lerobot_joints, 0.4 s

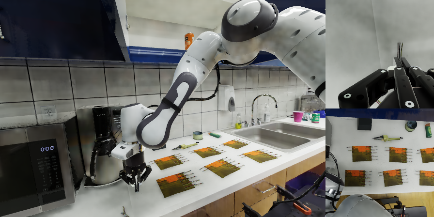R joints 11 39 30 -113 -34 145 -109, 455 405 35, 3 1 -100, -15 -99 -2, 5. Camera -46 487 424, 91 -39 -13, -40 -91 -5
{"j1.pos": 11.1, "j2.pos": 38.9, "j3.pos": 30.5, "j4.pos": -113.4, "j5.pos": -34.1, "j6.pos": 145.1, "j7.pos": -109.2, "grip.pos": 6}

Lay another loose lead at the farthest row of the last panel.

{"j1.pos": 9.3, "j2.pos": 36.8, "j3.pos": 32.5, "j4.pos": -115.0, "j5.pos": -32.0, "j6.pos": 142.6, "j7.pos": -111.1, "grip.pos": 0}
